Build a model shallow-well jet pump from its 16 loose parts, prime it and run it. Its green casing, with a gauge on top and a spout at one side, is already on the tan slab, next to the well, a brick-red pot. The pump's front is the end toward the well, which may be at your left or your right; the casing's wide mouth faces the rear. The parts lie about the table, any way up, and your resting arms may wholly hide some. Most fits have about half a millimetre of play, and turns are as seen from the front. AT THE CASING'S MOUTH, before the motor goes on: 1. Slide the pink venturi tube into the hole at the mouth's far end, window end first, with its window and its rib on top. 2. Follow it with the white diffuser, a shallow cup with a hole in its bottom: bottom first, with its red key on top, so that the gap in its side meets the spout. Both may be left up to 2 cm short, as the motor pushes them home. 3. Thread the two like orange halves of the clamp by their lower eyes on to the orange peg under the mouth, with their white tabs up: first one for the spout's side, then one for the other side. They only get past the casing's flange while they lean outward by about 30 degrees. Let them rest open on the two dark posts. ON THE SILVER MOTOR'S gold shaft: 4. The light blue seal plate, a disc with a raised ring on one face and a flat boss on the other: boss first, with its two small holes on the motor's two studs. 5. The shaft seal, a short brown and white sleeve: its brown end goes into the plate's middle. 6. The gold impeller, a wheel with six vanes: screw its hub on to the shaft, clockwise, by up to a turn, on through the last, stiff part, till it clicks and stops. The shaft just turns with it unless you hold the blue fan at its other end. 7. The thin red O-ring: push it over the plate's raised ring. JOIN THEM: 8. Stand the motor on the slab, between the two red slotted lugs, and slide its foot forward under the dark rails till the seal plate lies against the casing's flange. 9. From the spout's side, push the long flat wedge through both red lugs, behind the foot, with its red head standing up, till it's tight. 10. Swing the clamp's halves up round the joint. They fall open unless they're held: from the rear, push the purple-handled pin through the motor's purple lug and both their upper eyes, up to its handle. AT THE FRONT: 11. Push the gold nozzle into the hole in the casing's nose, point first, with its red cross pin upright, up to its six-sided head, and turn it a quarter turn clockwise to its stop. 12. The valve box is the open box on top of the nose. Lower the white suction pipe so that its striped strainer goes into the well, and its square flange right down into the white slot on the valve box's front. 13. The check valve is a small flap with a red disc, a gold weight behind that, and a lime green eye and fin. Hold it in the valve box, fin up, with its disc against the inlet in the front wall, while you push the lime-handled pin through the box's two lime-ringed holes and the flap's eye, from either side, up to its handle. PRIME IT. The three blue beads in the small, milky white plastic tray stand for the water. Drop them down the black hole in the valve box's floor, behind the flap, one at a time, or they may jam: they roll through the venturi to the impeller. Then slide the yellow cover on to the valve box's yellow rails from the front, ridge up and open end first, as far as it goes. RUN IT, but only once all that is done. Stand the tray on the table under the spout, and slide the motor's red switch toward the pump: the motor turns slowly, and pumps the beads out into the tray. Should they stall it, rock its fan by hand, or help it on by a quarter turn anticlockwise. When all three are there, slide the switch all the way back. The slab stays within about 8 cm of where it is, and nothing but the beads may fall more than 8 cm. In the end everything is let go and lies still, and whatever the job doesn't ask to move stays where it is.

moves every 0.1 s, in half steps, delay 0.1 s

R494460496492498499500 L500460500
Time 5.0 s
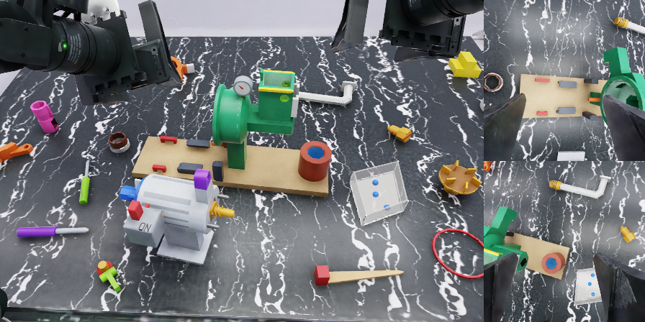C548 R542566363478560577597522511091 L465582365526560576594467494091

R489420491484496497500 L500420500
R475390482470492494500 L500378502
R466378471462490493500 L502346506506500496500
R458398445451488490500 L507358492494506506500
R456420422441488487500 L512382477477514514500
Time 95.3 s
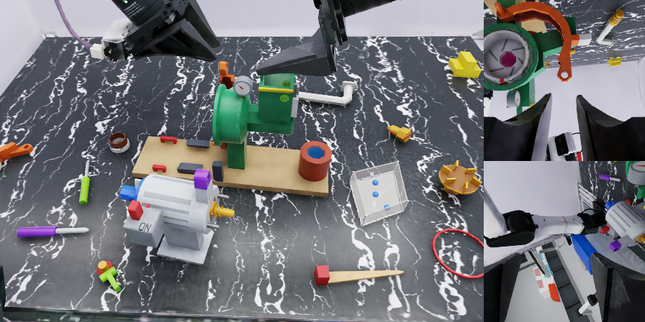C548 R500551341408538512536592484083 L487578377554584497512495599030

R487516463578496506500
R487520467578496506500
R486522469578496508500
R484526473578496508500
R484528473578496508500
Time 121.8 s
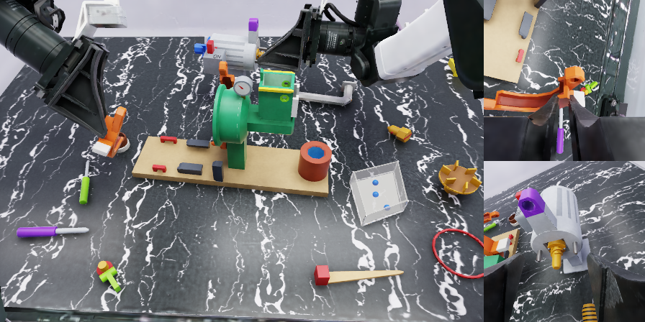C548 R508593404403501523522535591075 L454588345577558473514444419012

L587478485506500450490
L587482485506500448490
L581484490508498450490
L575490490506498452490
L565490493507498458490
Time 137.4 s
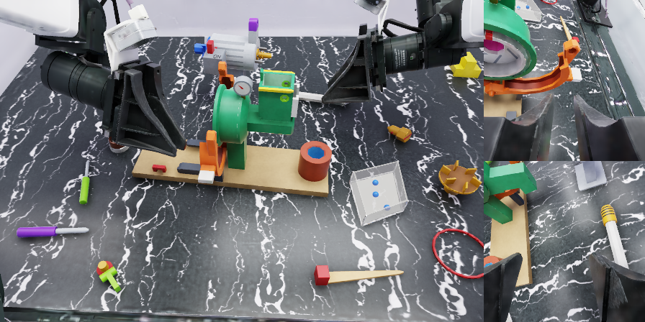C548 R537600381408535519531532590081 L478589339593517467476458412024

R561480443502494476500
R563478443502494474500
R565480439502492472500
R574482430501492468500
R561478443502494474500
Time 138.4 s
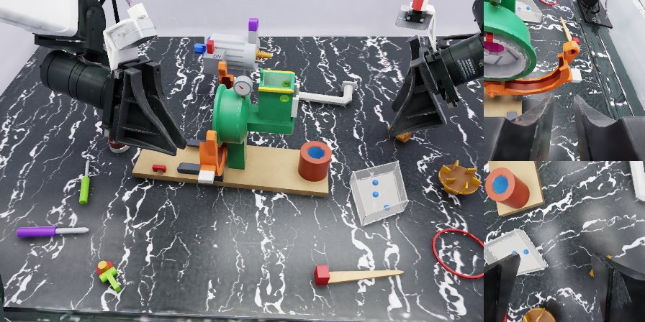C548 R562599363426565516537519591085 L478589339593517467476459412024

R560500425492494471500
R567502415491494467500
R575502410489496465500
R575500410489494461500
R571504413489494463500
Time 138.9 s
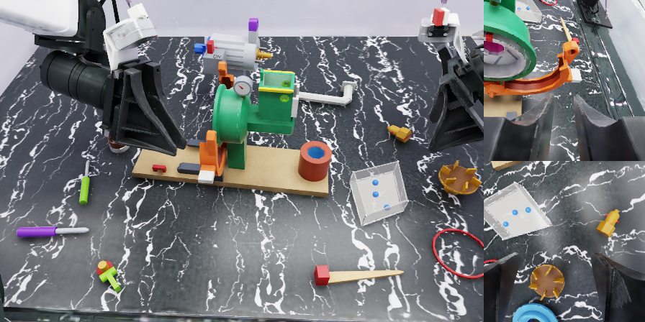C548 R574599354439578514539513591085 L478589339593517467476458412024

R571508411487494461500
R573510409487494461500
R567508417487494465500
R569510417487494461500
R571512417487494459500
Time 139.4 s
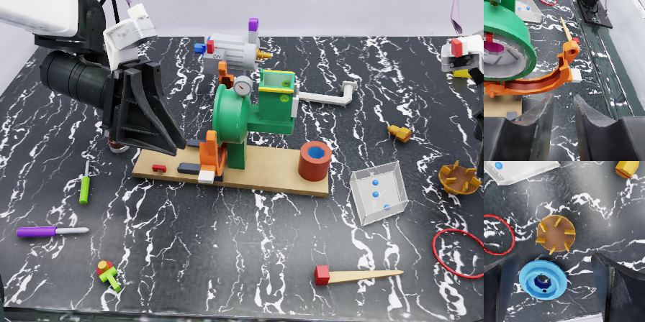C548 R588601343459591511539507592085 L478589339593517467476459412024

R560512425487494465500
R558512432489496465500
R553512444491496465500
R546516445491496467500
R542512453492496471500
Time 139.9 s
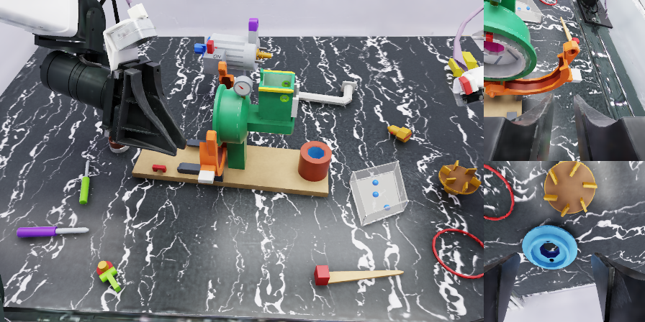C548 R597604333479598505538504592085 L478589339593517467476459412024

R535514463494496475500
R526516470496498478500
R520518474496498480500
R516516475495498482500
R516514479495498482500
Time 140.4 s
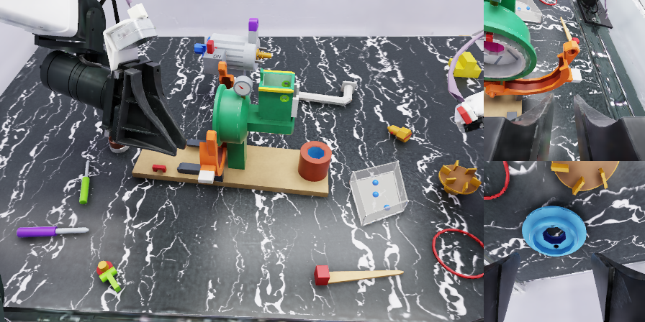C548 R603606329492600502537501593085 L478589339593517467476459412024

R512514479495498482500
R508512479495498484500
R503506482497498488500
R501502484498500494500
R499500486
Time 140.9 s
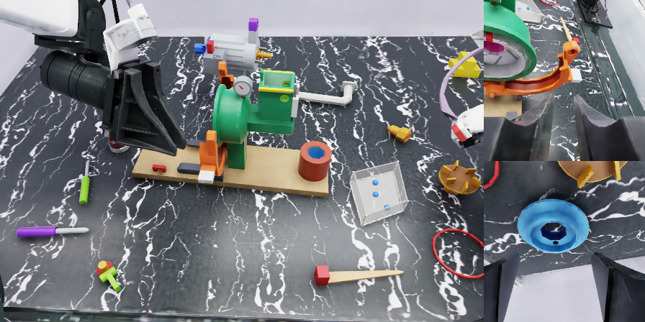C548 R605608328500600501535499594085 L478589339593517467476459412024

R497500484
R495502482
R495502482
R495502484
R497500490
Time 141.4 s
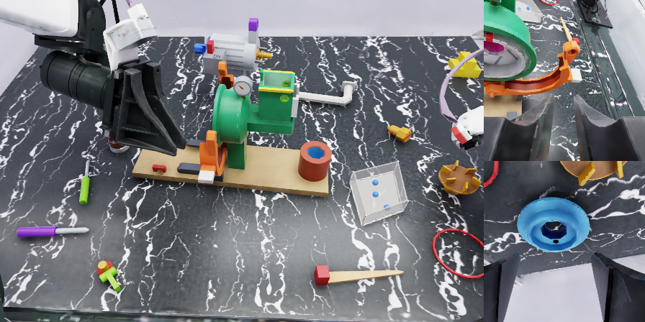C548 R605608327501600502535498594085 L478589339593517467476459412024

R498500494
R498500496
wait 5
R498516498498502500500
R498526498498504500500
R498534500
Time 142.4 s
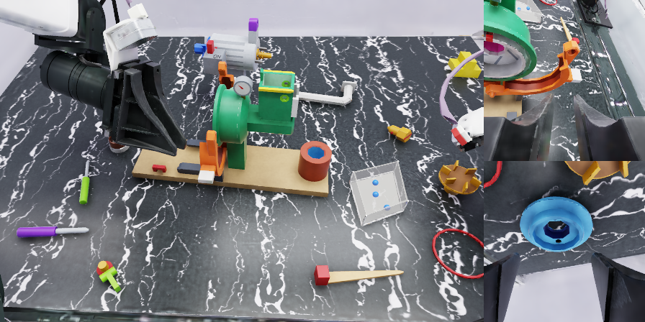C548 R604609325501600500536500593085 L478589339593517467476459412024

R501526508
R503526514504504498500
R505526516
R503530512
R503530512500504500500
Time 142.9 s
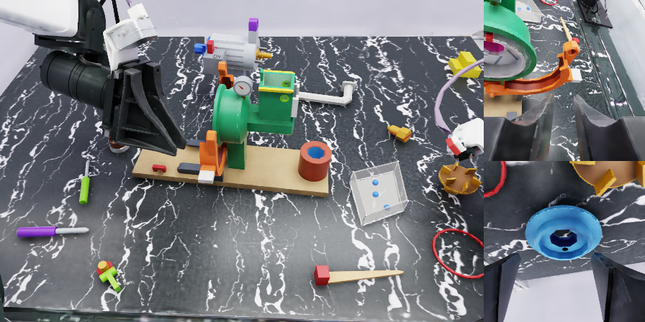C548 R604613325501600500538500592086 L478589339593517467476459412024

R503530512
R503528514
R503522512
R503516512
R503512510
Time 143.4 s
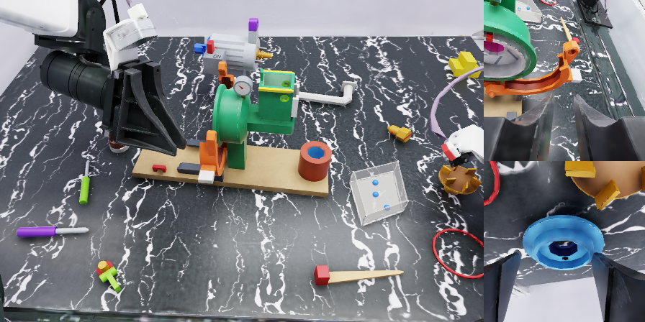C548 R604616325501600500540500592086 L478589339593517467476459412024

R503512510
R503512508
R502510506
R502506504
hold
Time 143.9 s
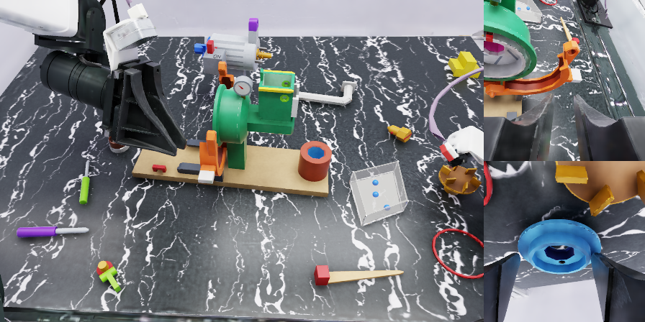C548 R604617326501600500540500592086 L478589339593517467476459412024

hold
hold
R500500498500500500460
R500500498500500500460
R500500500500500500460
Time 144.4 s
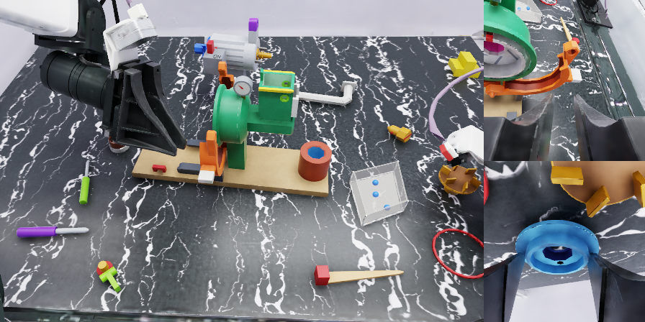C548 R604617326501600501540499592069 L478589339593517467476459412024

R498500498500500500460
R498500498500500500460
R500500498500500500460
R500486498
R500474498
R500462500
R502450502
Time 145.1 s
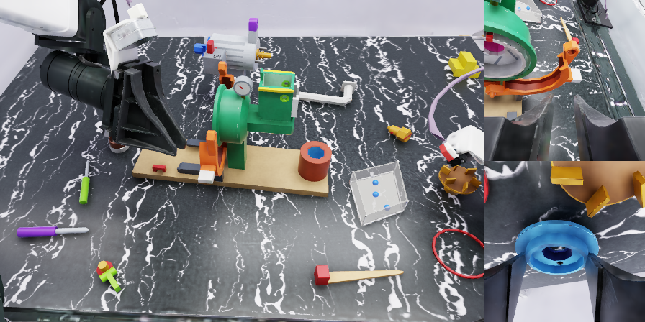C548 R604617326501600500540500592069 L478589339593517467476459412024

R502450504
R505454512506500498490
R505464514508500499490
R505470514506500498490
R505472516508500499490
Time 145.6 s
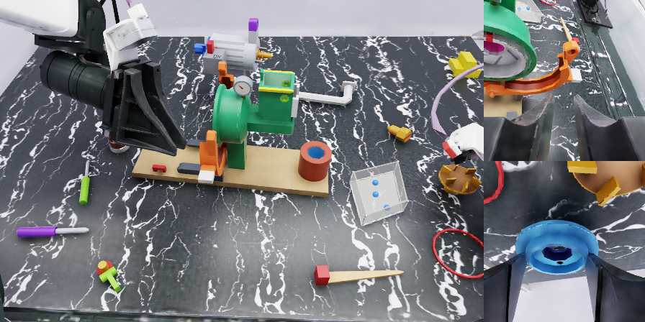C548 R604615324501600498540502592069 L478589339593517467476459412024

R507472517508500499490
R507474517508500499490
R503482510
R500492504
hold
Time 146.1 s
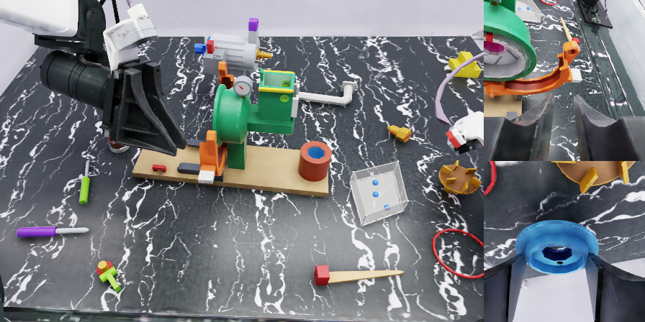C548 R604611327502600501540498592069 L478589339593517467476459412024

hold
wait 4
R500492504512506499490 L496500530512498501500
R500482506522514500490 L491500559522496500500
R500476506526516498490 L490500575528494500500
R498476504532522501490 L485502593534494501500
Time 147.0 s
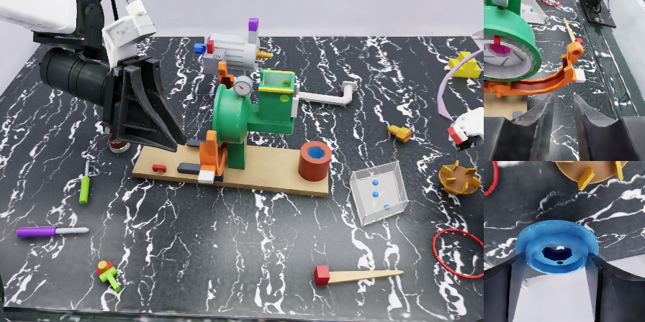C548 R604607328502600509541491591069 L478587344594518470477466409024

R494486500532524503490 L480512595534494503500
R494496500528524506490 L484518581530496506500
R491494507530524506490 L479520585534498507505
R491490515533524509490 L479518587535498509505
R491494515529522508490 L482516581531498509500
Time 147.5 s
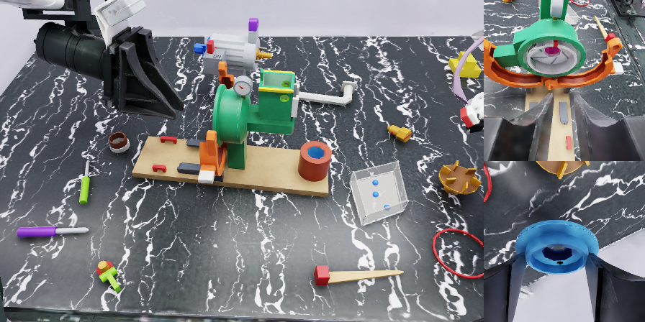C548 R602602329503596526551476583069 L476586359595522478481485403028

R486492521533522511490 L477518586533496511500
R482490527537522513490 L477518588535496511500
R484494525533520513490 L479518583533496511500
R480490530535520515490 L477518590533496513500
R477486538537520519490 L476520594535496513500
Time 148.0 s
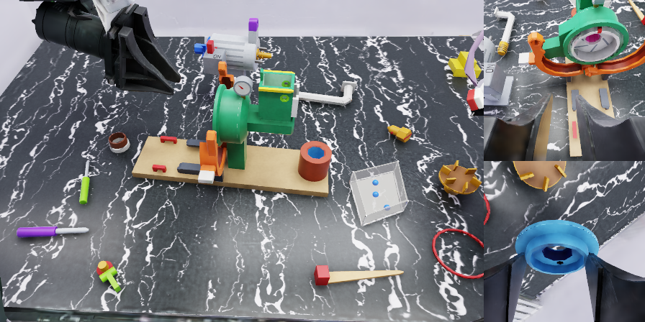C548 R600598331502590544560464571069 L473586372595528486484506401029

R479492536533516519490 L479518589531496512500
R475490540534516523490 L479520593533494513500
R470486546536516525490 L476520594535494515500
R472490544532514525490 L481518589531494512500
R468486550534514529490 L482520597533494515500
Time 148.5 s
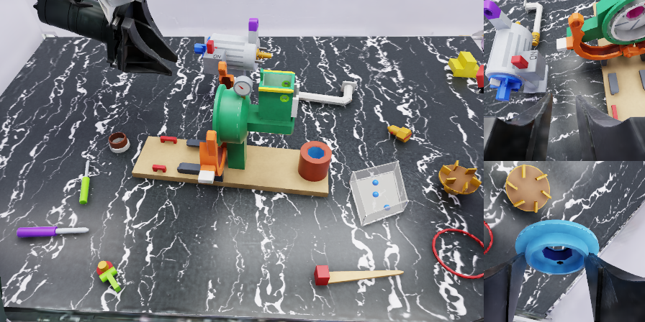C548 R596595335498582557570461560069 L470586386594534494485524404029

R461484557534512531490 L484522601535492515500
R464486551530510528490 L485522593531492514500
R459482557529508534490 L503528593533496515500
R457480561529508538490 L523534592535498517500
R462484555527506534490 L528534582531500514500
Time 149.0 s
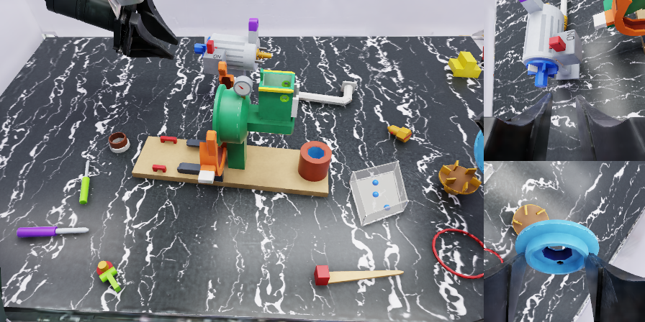C548 R591592341490573568579465550069 L469587399592539502485540410029

R453486560525506540490 L523530560521500512500
R447488566522504548490 L515520539513500509500
R438486575518504556490 L504512528508496507500
R432484579517502560490 L498508524506496506500
R429480581513500559490 L498510522506496504500
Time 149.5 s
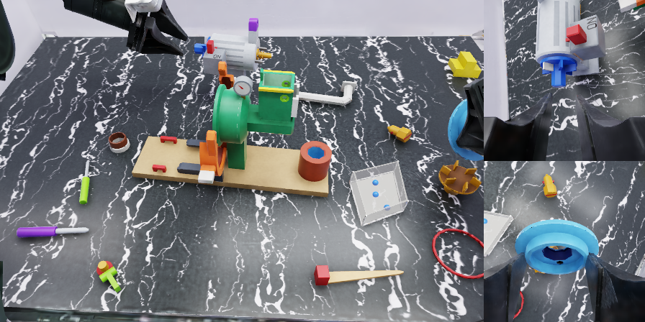C548 R581591351475562574589484543069 L472590406591542505483548414029

R429470583515498559490 L499510518504496504500
R429466585513496559490 L501510516
R429456589513494559490 L501510512
R426448592511492559490 L502508506
R426446594511490559490 L502504502
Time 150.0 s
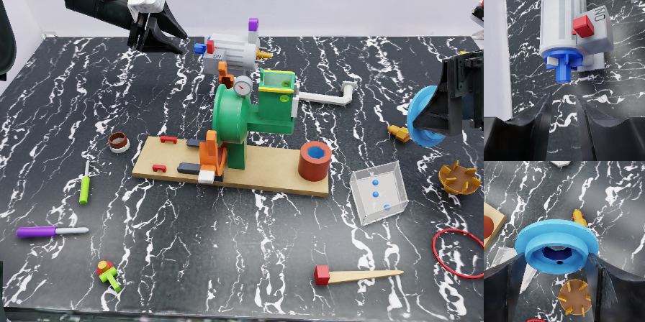C548 R569592361456554572589516542069 L472592408590544508484549415029

R425450590507488559490
R425454586505488559490 L504496498
R421456582502484556490 L502496498
R421456582502482556490 L502496498
R419458580500480554490 L500496498
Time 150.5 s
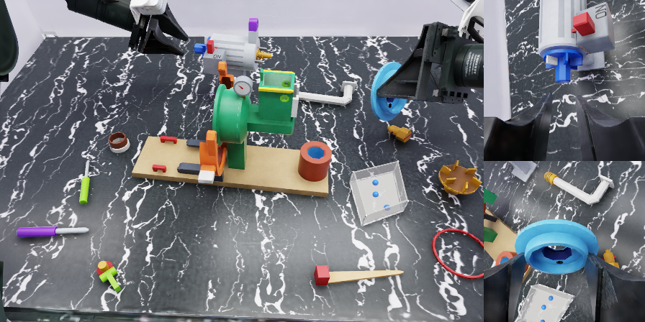C548 R557590375438541567577547543069 L472592408590544508483549415029

R420462576498478554490
R420466572496474552490
R418468570496470552490
R416472568496468548490
R417476564494464548490
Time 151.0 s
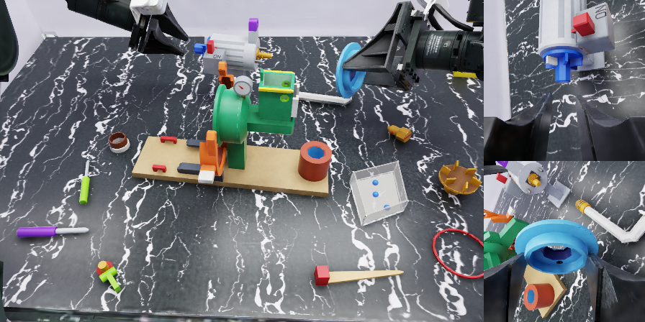C548 R544590388421526555554572544069 L472592408590544508483549415029

R415482558495460544490
R418486552495458540490
R439486531500468530490
R444490520500468524490
R453494514502470520490
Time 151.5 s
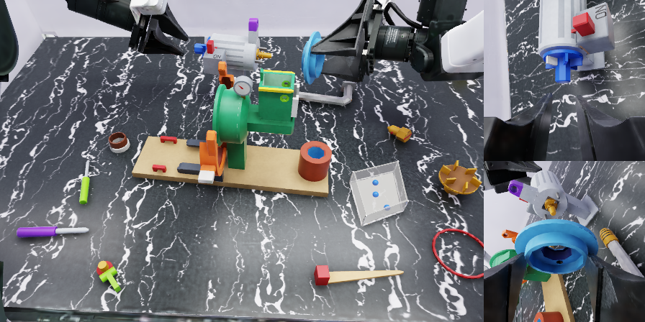C548 R530592398408512537529585544069 L472592408590544508483549415029

R454496520507470519490
R459504515505476514490
R464508503503482510490
R468502499504486506490
R472496502508490505490
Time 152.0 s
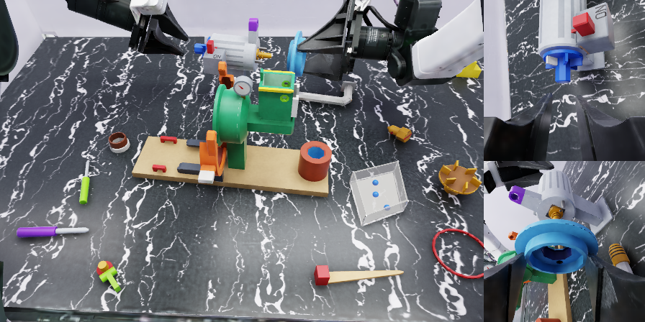C548 R524593401403505525516588545069 L472592408590544508483549415029

R474498504508492505490
R474506504506494504490
R476512504506494504490
R475512506504496504490
R480508504506496502490
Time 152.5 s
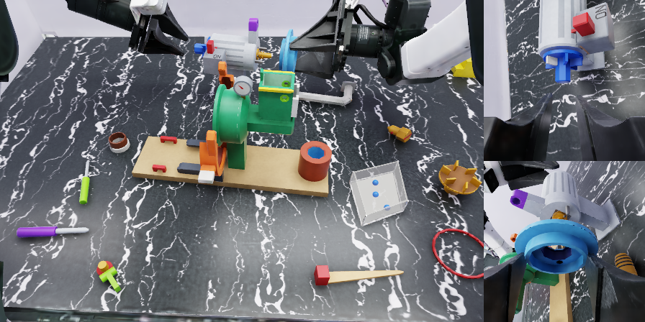C548 R521593402402503521513588546069 L472592408590544508483549415029

R486504503508498503490
R490502503508498503490
R492502503508500503490
R494504504508500503490
R494504502508500501490
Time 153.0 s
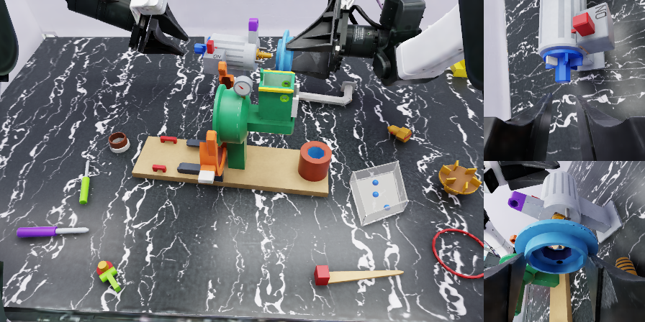C548 R519593402402502519511588546069 L472592408590544508483549415029

R494504502506500500490
R494502502
R496498502
hold
hold
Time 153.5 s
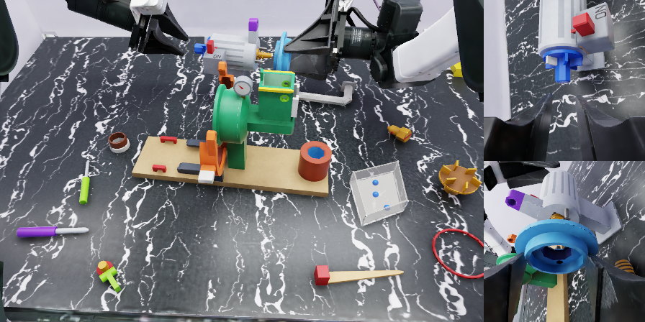C548 R518593402402502519511587548069 L472592408590544508483549414029

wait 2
L512502501
L520506502
L528510502
L526506504
L525502508
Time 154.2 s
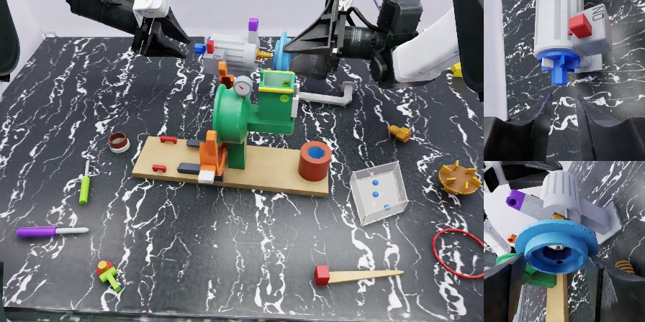C548 R518593402402502519511587548069 L474594408590544506483548414029

L521500510
L521502512
L523506510
L525504510
L519504510
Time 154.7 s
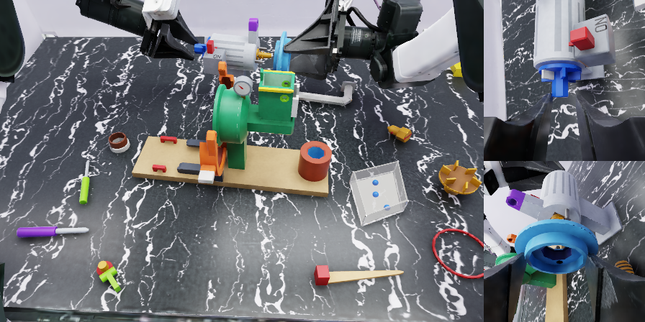C548 R518593402402502519511587549069 L477594408590543506483548414029

L511504509
L505504508
L503504508
L503502508
L503500508
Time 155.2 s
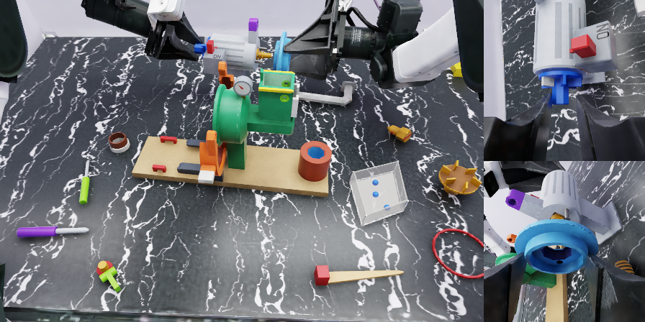C548 R518593402402502519511587549069 L479595408590543506483548414029

L503502508
L502502506
L500504504
L498504502
L498504502
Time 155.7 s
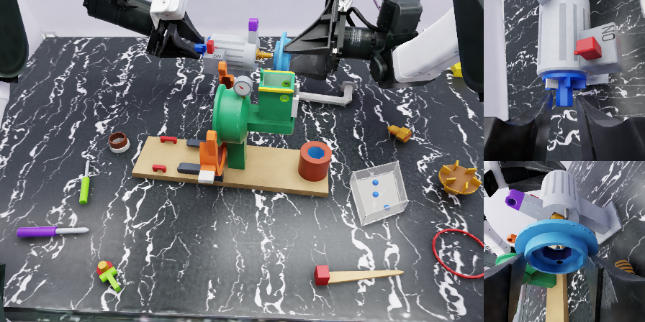C548 R518594402402502519511587548069 L479595409590543507483549415029

hold
hold
L500500500500502500471
L500500500500502500471
L500500498500502500481
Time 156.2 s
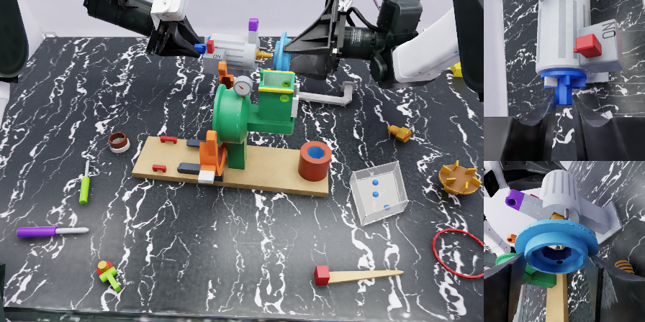C548 R518594402402502519511587548069 L479595409590544508483549415019

L500500500500502500482
L500498500500502500482
L500498500500502500482
hold
hold
L502500504
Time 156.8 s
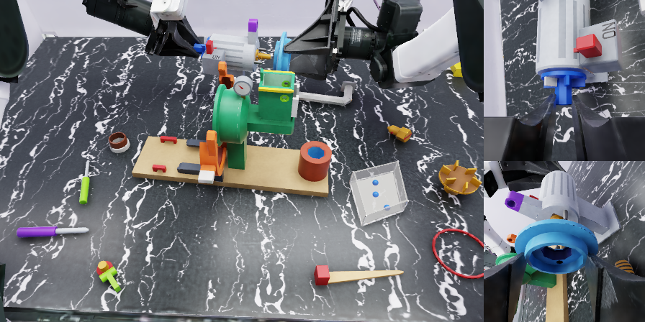C548 R518594402402502519511587548069 L479595408589545507482548414019

L504500504
L504500504
L504500504
L504500504
L504500504
L504500504
L504500502
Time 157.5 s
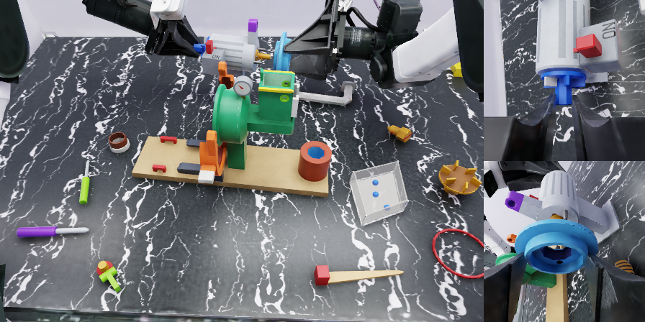C548 R518594402402502519511587548069 L479595409589545507482548414019

hold
hold
hold
hold
hold
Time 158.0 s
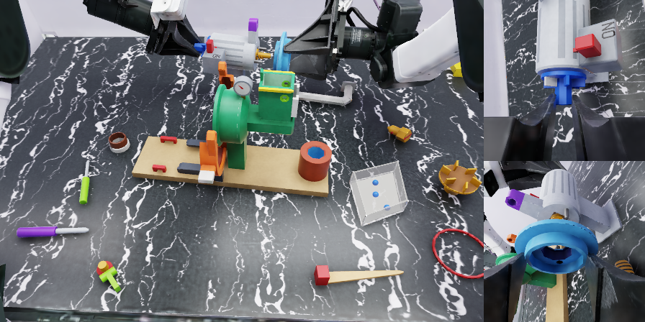C548 R518594402402502519511587548069 L479595409589545507482550415019

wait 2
R500500500488500503490
R498502500477500506490
R498502502465500509490
R498504502461500511490
R498508504457500511490
R498514506455502510490
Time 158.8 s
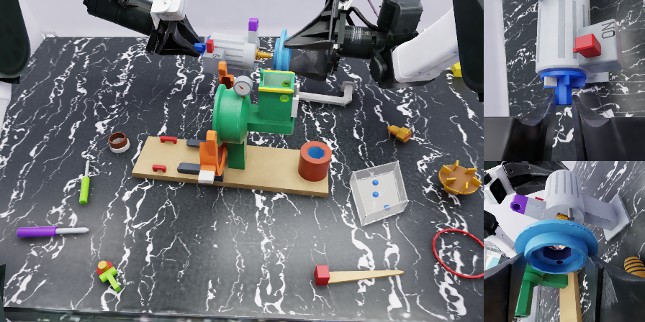C548 R518592402402501518507594534069 L479595409589544507482550415019

R498516506455502510490
R498516506455502510490
R495516508455502512490
R495514510455502512490
R495514510455502512490
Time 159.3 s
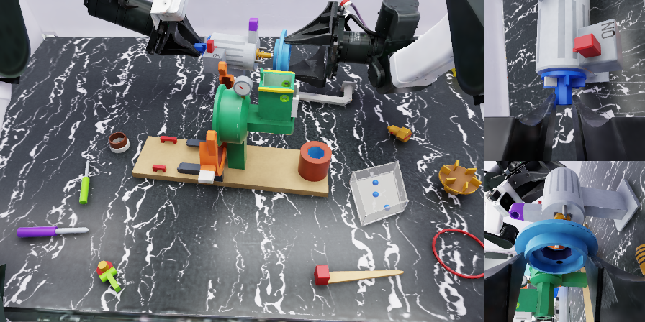C548 R518593402402501518502600509069 L479595409590544507482550415019

R493512509455502510490
R489510509467504509490
R483508511479504506490
R481510511490504505490
R477512510496502504490
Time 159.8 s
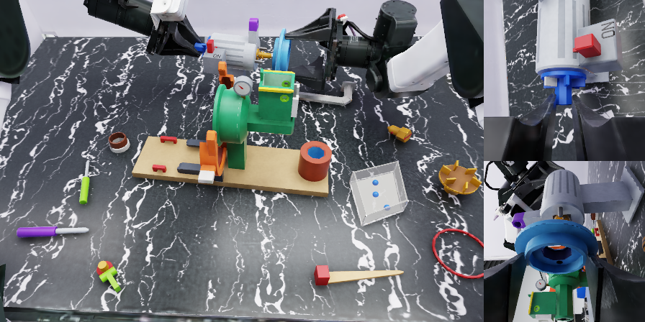C548 R517593402402500519498600491069 L479595409590544507482550415019

R475514510
R479514510
R485514509
R489514507
R493514508
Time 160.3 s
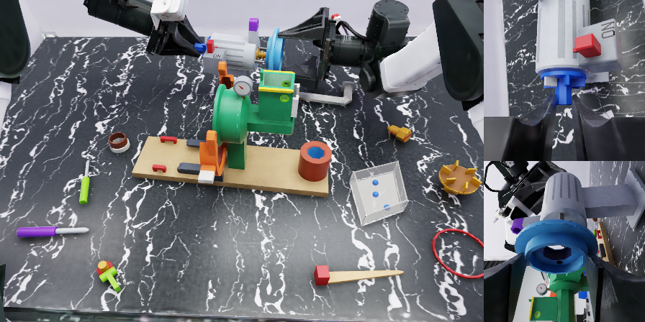C548 R515592403402499518498600491069 L479595409590544507482550415019

R493516508
R493514508
R496510504
hold
R500494500
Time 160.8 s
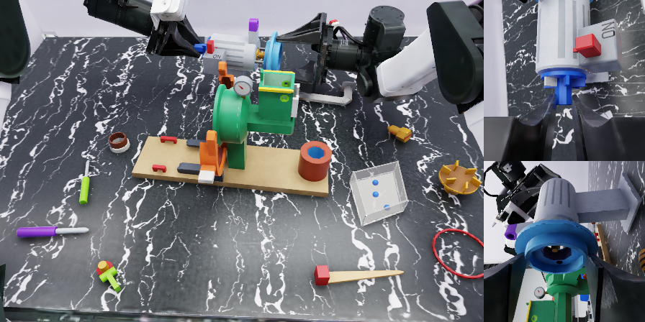C548 R514595404402499520497599488069 L479595409590544507482549415019

R500492500
R500494500
R500496500
R500496500
R500496500
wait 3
R500496498
R500496496500500498490
R500496496
R500496496
R500496496
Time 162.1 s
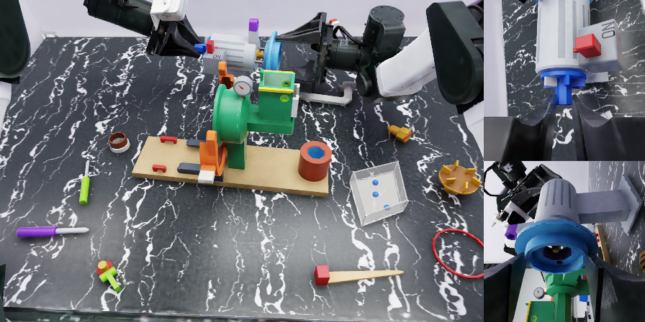C548 R514595404402499520497599490069 L479595409590544507482549415019

R500496496
R500496496
R500496496
R500494496
R500492496
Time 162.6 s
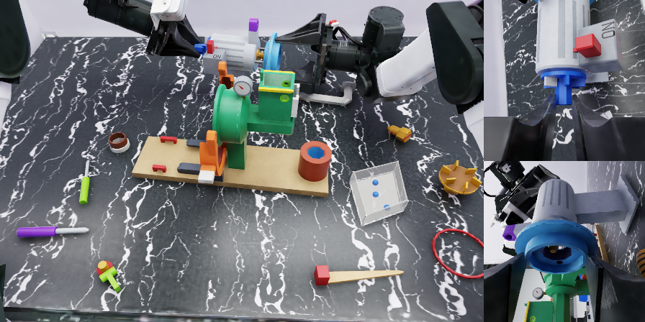C548 R514596404402500520498599489069 L479595409590544507482549415019

R500490496
R500492498
R500496498
hold
hold
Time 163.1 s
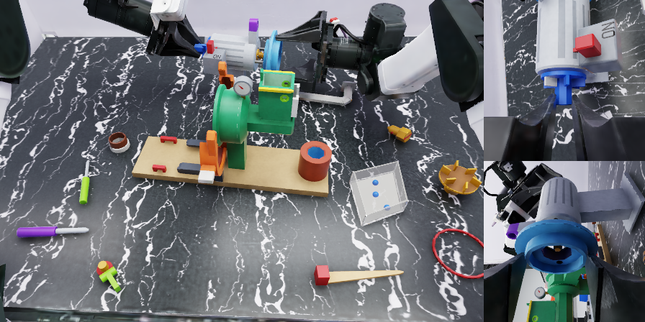C548 R514594403402500520498599489069 L479595409590544507482549415019

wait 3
R498502500
R494500502
R490500501
R488500503
R486500505
R483500507
R486500505
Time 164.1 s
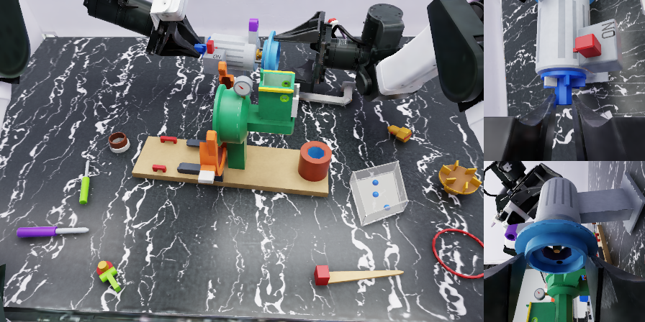C548 R513594403402500520498599489069 L479595409590544507482549415019

R488500505
R490500503
R492500503
R494500504
R494500504
R494500504
